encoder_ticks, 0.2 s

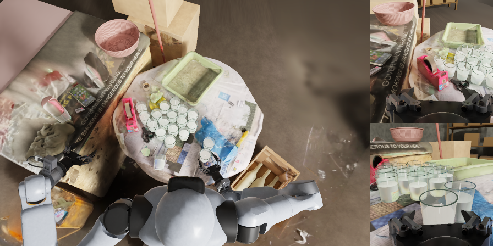R joints -19 31 -89 113 36 34 51, 363 -115 54, 87 42 -24, 44 -90 0, 89. L joints 133 -52 -112 -123 -52 35 49, 303 455 312, 76 -29 -58, -37 -93 -1, 90. Camera -41 9 1347, 43 0 -91, 4 -100 2
1828,2399,1034,3336,2463,2439,2630,89,3562,1461,773,651,1457,2443,2606,90

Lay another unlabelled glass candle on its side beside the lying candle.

1810,2410,1063,3317,2473,2436,2613,89,3562,1461,773,651,1457,2443,2606,90
